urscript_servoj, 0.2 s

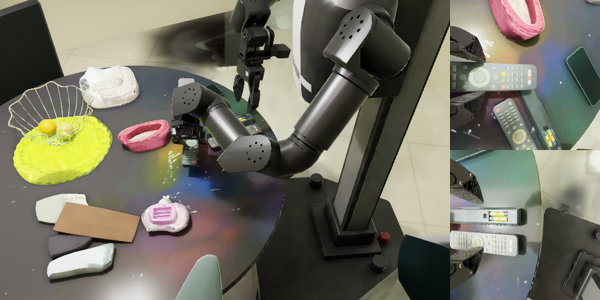R joints -1 -59 33 -135 68 -57 69, 202 -182 93, 15 13 -98, -38 92 6, 69. L joints -45 24 -70 -97 -2 51 -55, 384 -52 65, -6 -45 -89, -99 12 1, 47. Camera 355 940 1060, -6 -69 -72, -100 8 0
servoj([-0.0184, -1.0362, 0.5841, -2.3519, 1.1891, -0.9904, 1.2004]) # right
rq_move(63) # right
servoj([-0.7783, 0.4149, -1.2219, -1.6903, -0.0277, 0.8957, -0.9563]) # left
rq_move(124) # left

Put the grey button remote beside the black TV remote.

rq_move(62) # right
servoj([-0.8192, 0.4424, -1.3001, -1.6749, -0.0554, 0.7475, -1.0235]) # left
rq_move(244) # left
